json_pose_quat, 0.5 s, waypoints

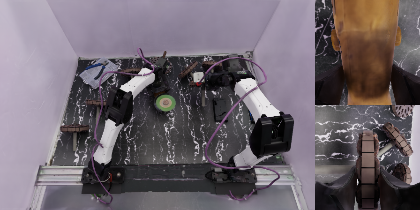R 394 -179 189, 40 64 -65, 85 1 52, 29. L 442 36 34, 31 -1 -95, 31 -94 11, 65. Camera -175 19 951, 51 3 -86, 0 -100 -3
{"right": {"position": [0.394, -0.179, 0.189], "rotation": [0.052, -0.572, -0.707, -0.413], "gripper": 0.029}, "left": {"position": [0.442, 0.036, 0.034], "rotation": [0.030, 0.974, 0.164, 0.156], "gripper": 0.065}}

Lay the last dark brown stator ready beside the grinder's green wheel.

{"right": {"position": [0.377, -0.119, 0.187], "rotation": [0.084, -0.452, -0.773, -0.438], "gripper": 0.000}, "left": {"position": [0.443, 0.035, 0.030], "rotation": [0.034, 0.973, 0.167, 0.156], "gripper": 0.024}}
